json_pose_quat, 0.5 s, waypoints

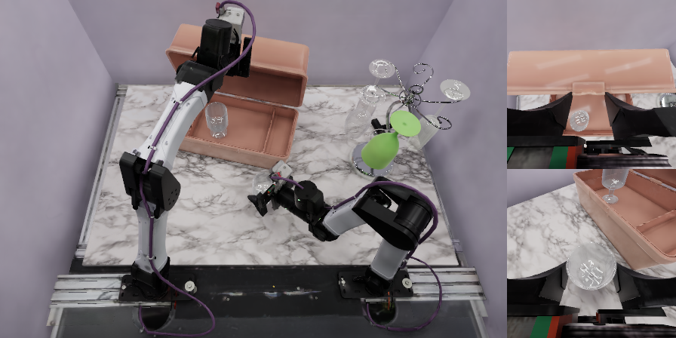R 278 13 74, 65 73 -21, 74 -67 0, 82. L 548 90 330, 90 -23 -38, -25 -97 0, 69. Camera -164 56 955, 50 -2 -87, -2 -100 2
{"right": {"position": [0.278, 0.013, 0.074], "rotation": [0.256, -0.710, -0.316, -0.575], "gripper": 0.082}, "left": {"position": [0.548, 0.090, 0.330], "rotation": [0.071, 0.823, -0.107, 0.553], "gripper": 0.069}}

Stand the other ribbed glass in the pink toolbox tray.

{"right": {"position": [0.279, 0.013, 0.074], "rotation": [0.254, -0.710, -0.314, -0.577], "gripper": 0.041}, "left": {"position": [0.548, 0.090, 0.329], "rotation": [0.071, 0.824, -0.107, 0.552], "gripper": 0.028}}
